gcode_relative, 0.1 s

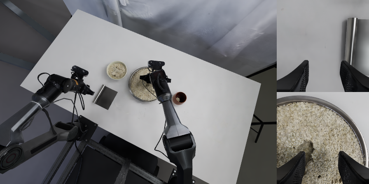R 451 34 84, 33 10 -94, 33 -94 1, 41. L 225 355 114, 22 9 -97, 2 -100 -9, 37. Camera 168 -2 786, 24 12 -96, 44 -90 0

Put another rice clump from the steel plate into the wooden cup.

T1 G91 G1 X0.1 Y0.4 Z-8.3 A-0.2 B0.3 C0.0 S41.8
T2 G91 G1 X0.0 Y0.0 Z0.0 A0.0 B0.0 C0.0 S37.6
